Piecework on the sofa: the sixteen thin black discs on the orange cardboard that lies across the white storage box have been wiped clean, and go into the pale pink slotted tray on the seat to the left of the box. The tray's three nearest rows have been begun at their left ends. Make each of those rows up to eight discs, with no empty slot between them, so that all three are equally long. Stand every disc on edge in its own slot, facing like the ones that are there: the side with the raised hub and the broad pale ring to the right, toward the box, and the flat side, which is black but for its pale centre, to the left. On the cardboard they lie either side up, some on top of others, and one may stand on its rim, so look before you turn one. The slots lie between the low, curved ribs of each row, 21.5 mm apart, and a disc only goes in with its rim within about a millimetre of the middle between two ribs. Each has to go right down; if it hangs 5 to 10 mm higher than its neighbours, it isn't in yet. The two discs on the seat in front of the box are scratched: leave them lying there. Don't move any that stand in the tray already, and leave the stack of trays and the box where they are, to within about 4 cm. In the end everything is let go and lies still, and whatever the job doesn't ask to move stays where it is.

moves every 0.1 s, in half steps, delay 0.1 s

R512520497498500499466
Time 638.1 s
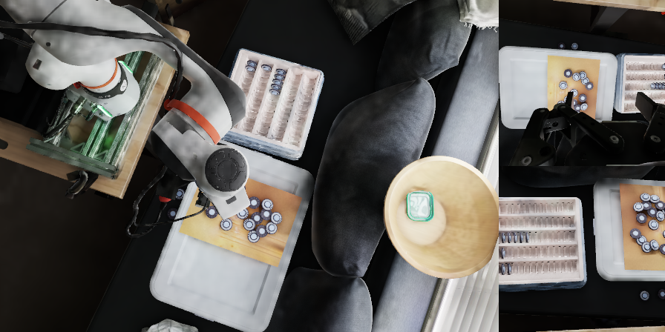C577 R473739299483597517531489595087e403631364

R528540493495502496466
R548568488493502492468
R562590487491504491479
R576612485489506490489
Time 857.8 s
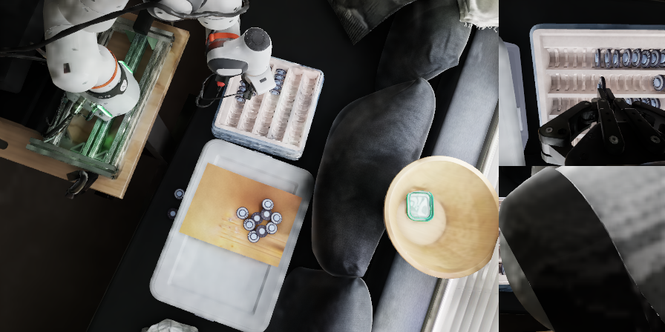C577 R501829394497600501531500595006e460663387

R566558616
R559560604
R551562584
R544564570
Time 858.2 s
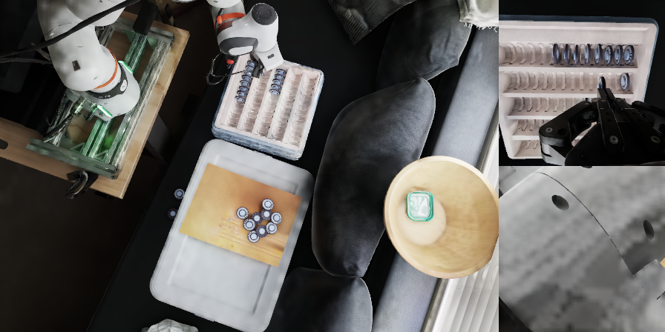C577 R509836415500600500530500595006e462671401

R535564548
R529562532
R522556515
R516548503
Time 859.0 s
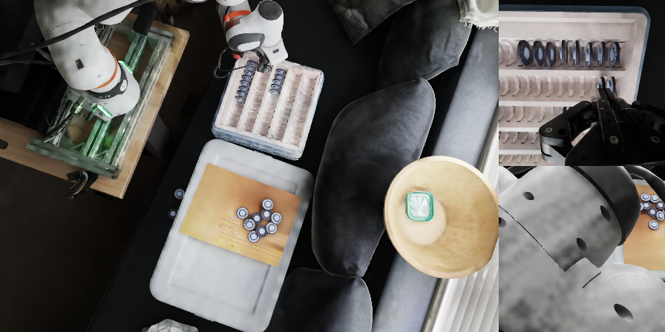C577 R513846422500600499530501595006e465682407

R511510501
R509510500
R506510501
R504508500
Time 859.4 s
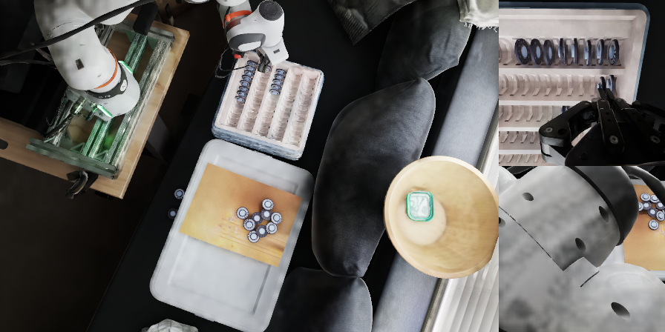C577 R514847422500600499531501595006e465682407

R503506499
hold
hold
hold
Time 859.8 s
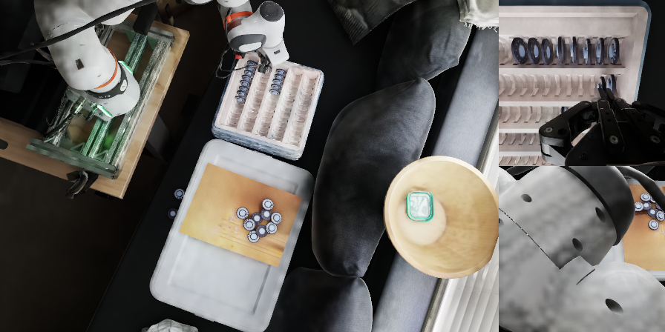C577 R514848422500600499532501595006e465684407

hold
hold
hold
hold
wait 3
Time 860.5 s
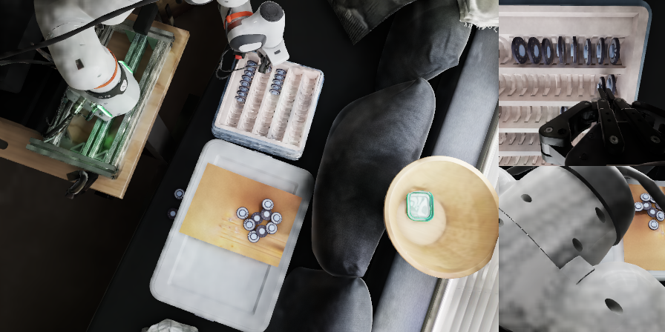C577 R514848422500600499531501595006e465684407

hold
hold
R499496502
R499496502
R499496502
R499496502
R499496502
R499498502
R497498501
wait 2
R497506501
R499510502
R499510502
R499510502
R501510503
R501510503
R502510501
R502510501
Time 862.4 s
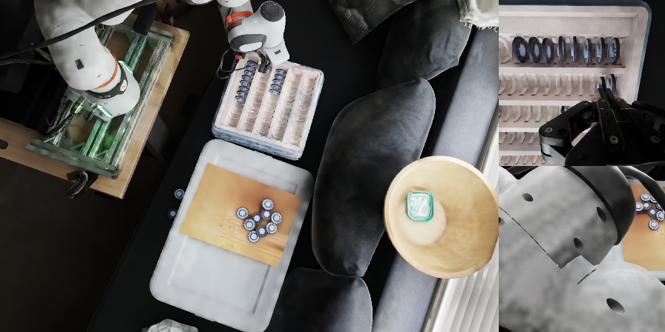C577 R514847422500600499531501595006e466683407

R502508501
R504506502
R505504503
R506502501
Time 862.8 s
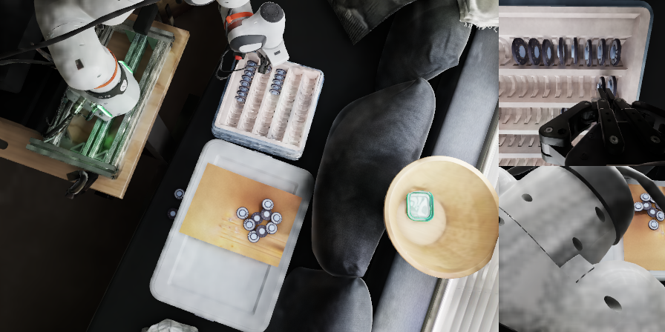C577 R514848422499600499531501595006e466684407

hold
hold
hold
hold
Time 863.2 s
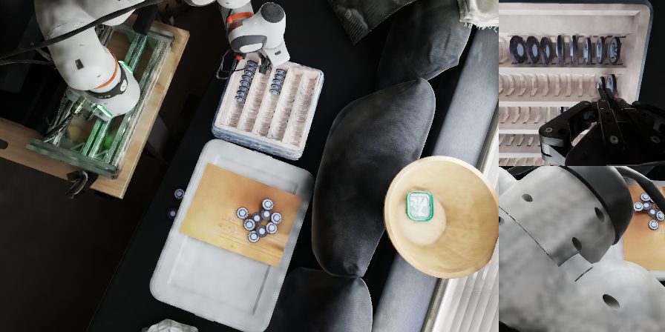C577 R514849422499600500531501595006e466685407

hold
R500502500
R500506500
R500510500
R500512500
R502512501
R503512499
R503512499
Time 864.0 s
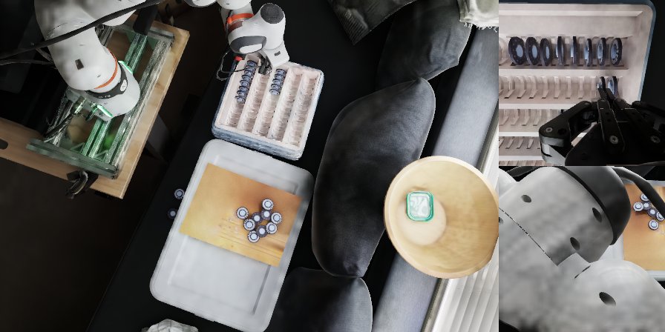C577 R514850422499600499531501595006e466686407

R504512500
R504514502
R504514502500498500495
R504516502
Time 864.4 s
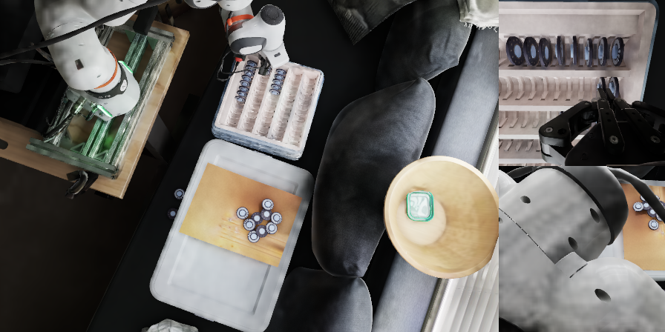C577 R514852421499600499531501595006e467687407

R504518502
R503514499
R503510499
R503504499
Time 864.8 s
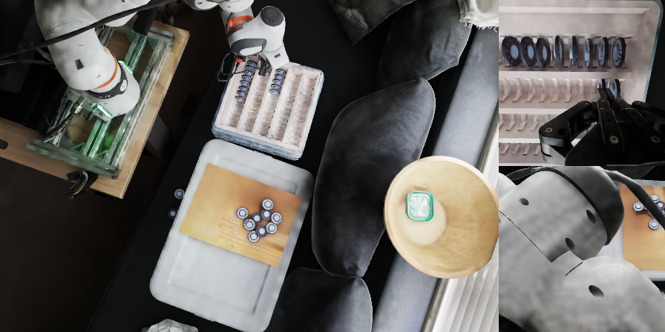C577 R514854422499600499531501595006e467689407

R504502500
R504502500
R504502500
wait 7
R504502502500500500514
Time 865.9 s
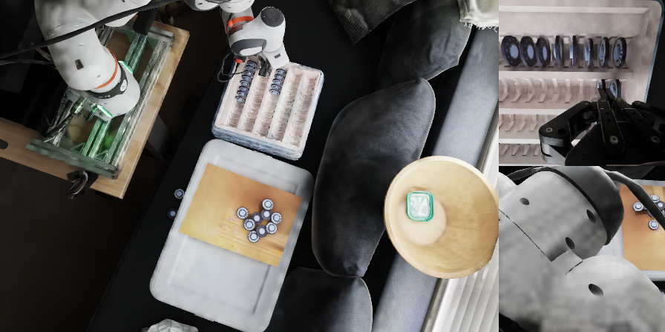C577 R514854421499600499530501595006e467689407

R504502502500500500506
R502502501500500500505
R498500499
R495500502
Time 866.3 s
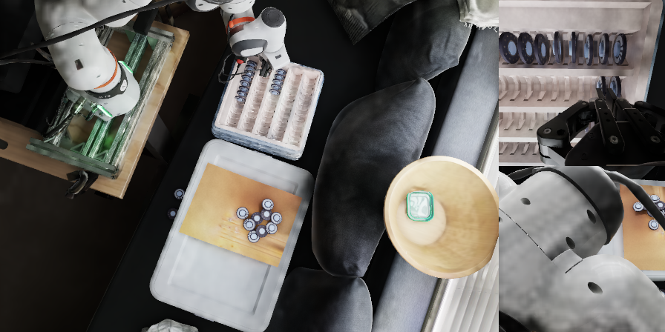C577 R515854421500600500531501595011e468690407

R491496500
R491496500
R491496500
R491496500
R491496500
R491496500
R491488500
R491478500
R493460497
R495442493497498501500
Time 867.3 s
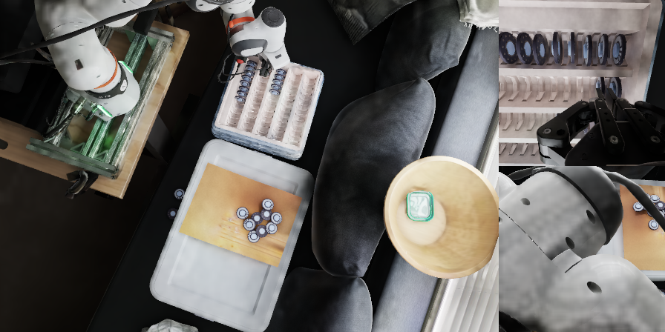C577 R515854422499600500530500595011e467689407

R498426463491488505500
R497414437487478509500
R499412386478462514500
R499414349472448517500
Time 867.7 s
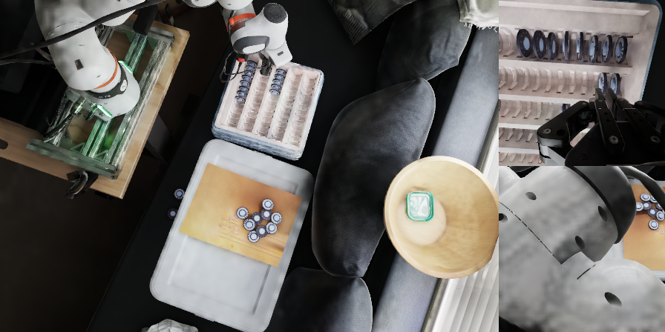C577 R515847418497600497523504597011e466684406

R499424316466436524540
R498432300465430527540
R500436301467428533540
R501438308469428536530
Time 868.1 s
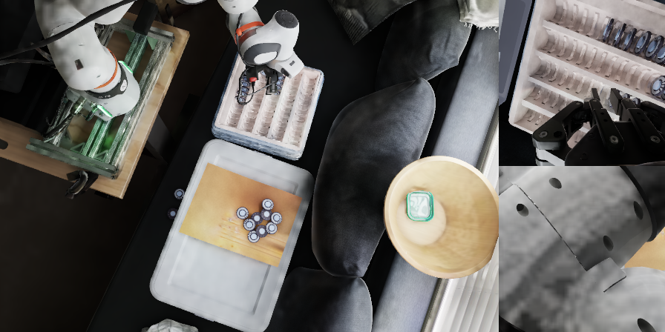C577 R515838387488596476485522596033e465676401

R502438315472430540520
R508438317475432543510
R512438317476436546500
R517438315477438549500
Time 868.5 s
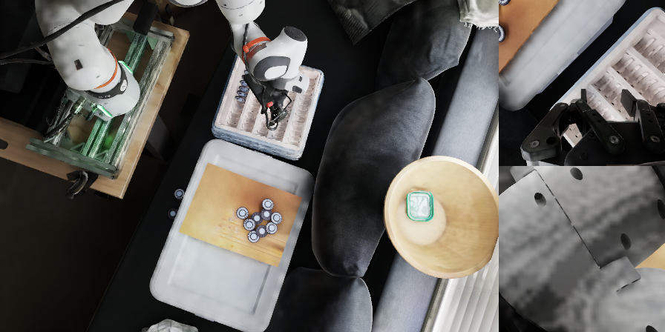C577 R513831362480589458451528583053e465674397

R521446317479440552500
R524458321481444553500
R524482325483448554500
R525502328483452554500
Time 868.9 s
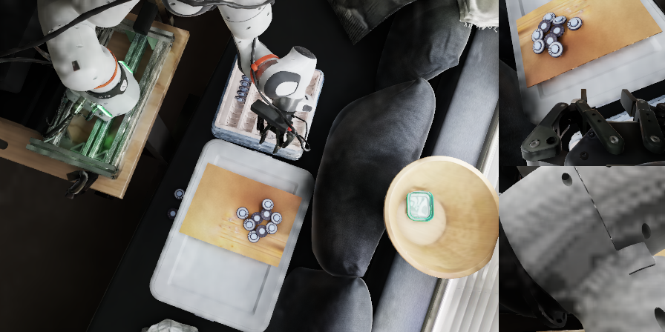C577 R513823335473577443422517561053e467676392

R527524338485456550500
R528540345484460548500e546606455
R526548371486468538500e540604459
R525550392488474530500
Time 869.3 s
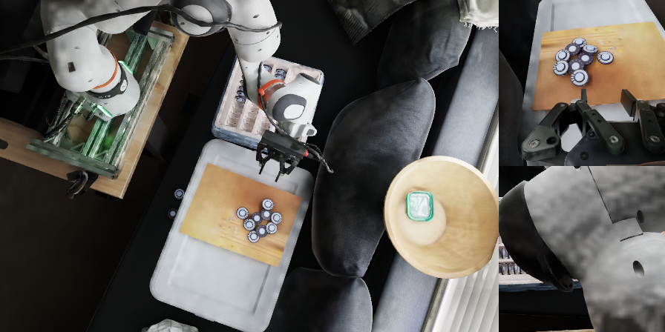C577 R513825311468565432409498542053e472685385

R525542430493484519500
R525530457493490510500
R527512480496496503500
R528498493
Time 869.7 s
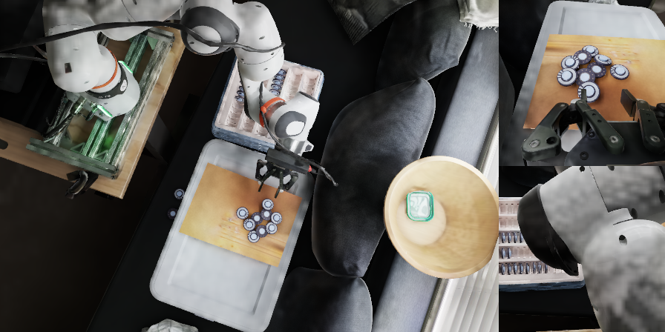C577 R512832301466560428407490535053e476695381

R526492497
R523490498
R520492496
R517492497
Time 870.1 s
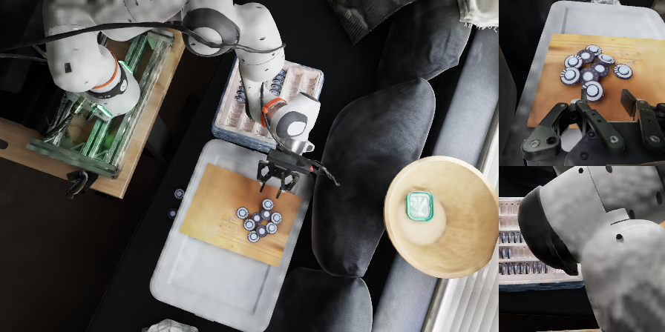C577 R514833301467560427407490534053e476696381

R517492497
R514494498
R510496498
hold
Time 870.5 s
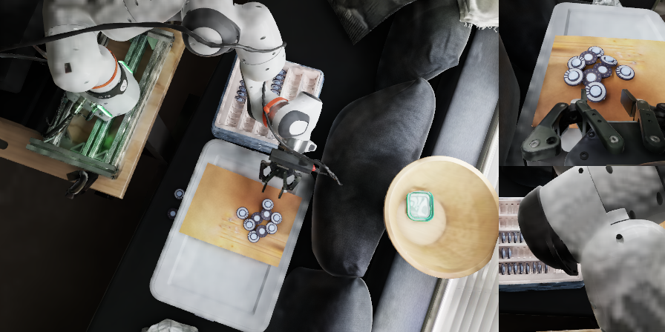C577 R516832300467559427406490534053e476696381

hold
R498504499
R498504499
hold
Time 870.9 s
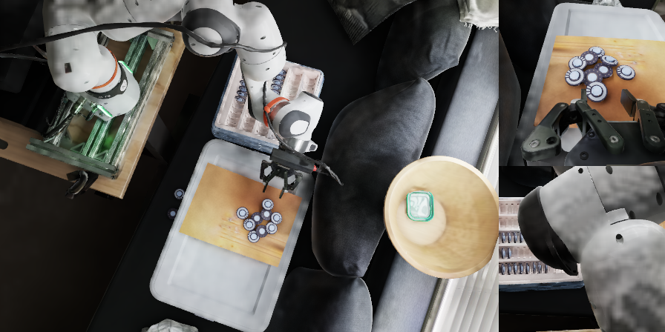C577 R516832300467560427406490534053e476696381

hold
hold
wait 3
R494506488498500499507
R492514476498500499507
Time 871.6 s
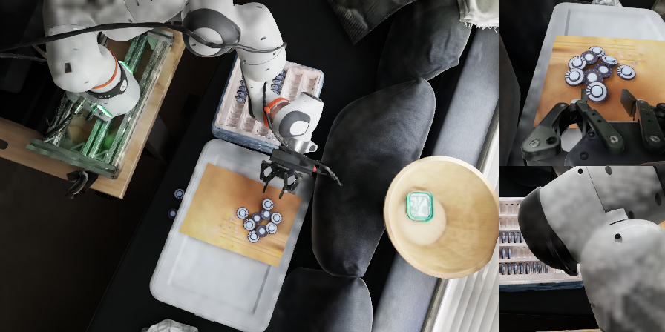C577 R516832300467559427407490534054e476697381

R488526461499500497506
R487538449
R489544453
R493544459
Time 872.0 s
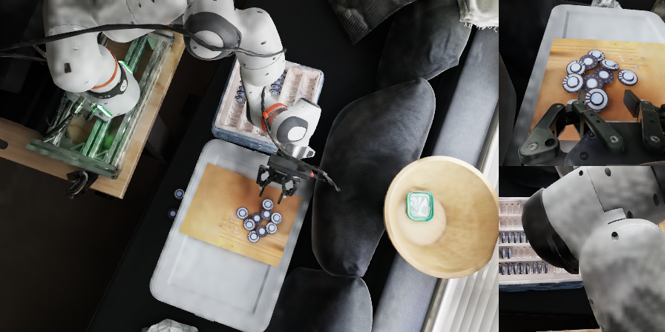C577 R513834295466558426407490535060e476700380

R502542477
R509538491
R511532501
R511530505
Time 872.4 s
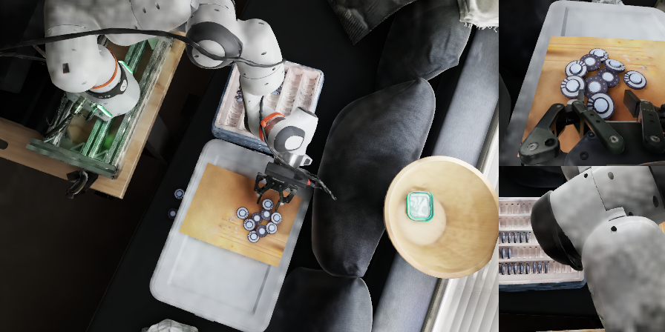C577 R512840291466558426407490535060e477705377

R509522504
R506516505
R505510504
R504508506
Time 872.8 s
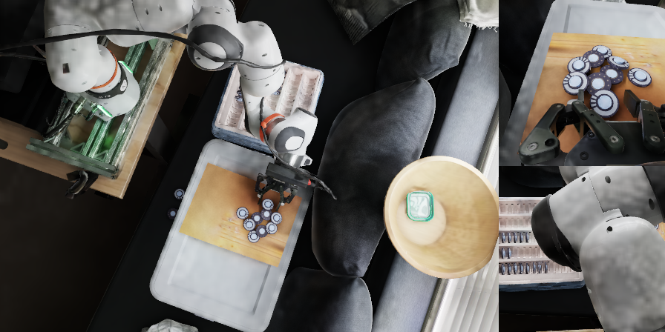C577 R513841291467558426407490534060e477706377

R504508506
R502508505
R502508505502500496460
R502508505502500496460
R500508504502502496460
